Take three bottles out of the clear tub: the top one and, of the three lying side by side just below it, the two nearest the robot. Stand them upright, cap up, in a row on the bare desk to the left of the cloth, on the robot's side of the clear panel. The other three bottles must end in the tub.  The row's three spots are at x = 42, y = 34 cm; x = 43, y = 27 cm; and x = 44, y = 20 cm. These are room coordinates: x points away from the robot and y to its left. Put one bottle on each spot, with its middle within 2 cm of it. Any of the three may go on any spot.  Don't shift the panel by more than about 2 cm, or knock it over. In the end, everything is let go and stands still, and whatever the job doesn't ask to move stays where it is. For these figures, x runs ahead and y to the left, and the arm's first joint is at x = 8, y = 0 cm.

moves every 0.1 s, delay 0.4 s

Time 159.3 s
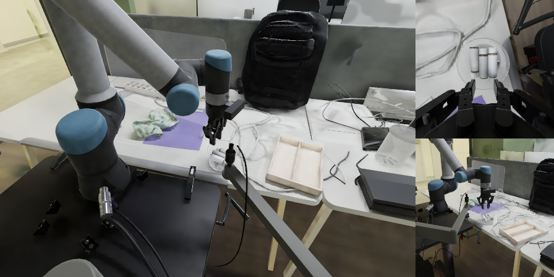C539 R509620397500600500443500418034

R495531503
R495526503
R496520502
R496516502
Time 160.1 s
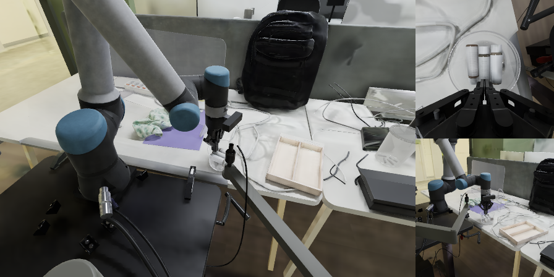C539 R508632398500600500442500418001

R497505501
R497504501
R497502501
R497502501
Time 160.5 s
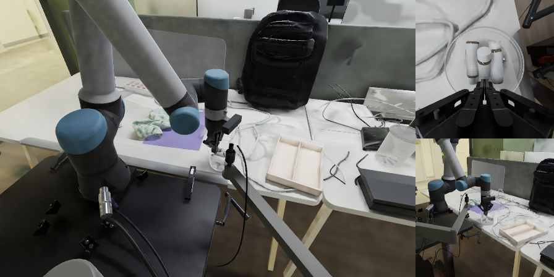C539 R508634398500600500442500418001

R497496501
R497491501
R499480500
R501471499
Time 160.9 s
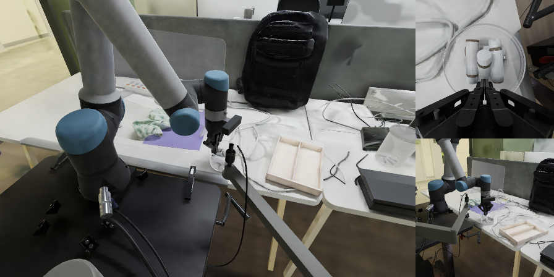C539 R508635398500600500442500418001

R509468494
R516467490
R518473488
R518479488
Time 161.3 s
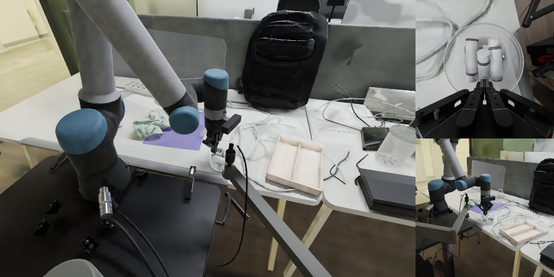C539 R508632398499600500442500418001

R513486491
R509491494
R505494496
R503496498
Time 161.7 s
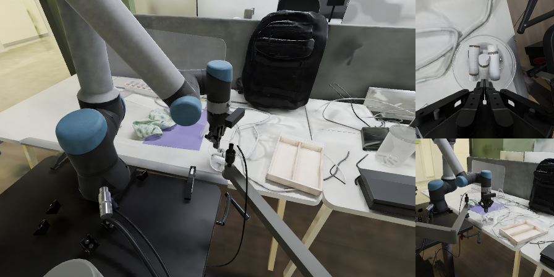C539 R510626397499600500443500418001

R502498499
hold
hold
hold
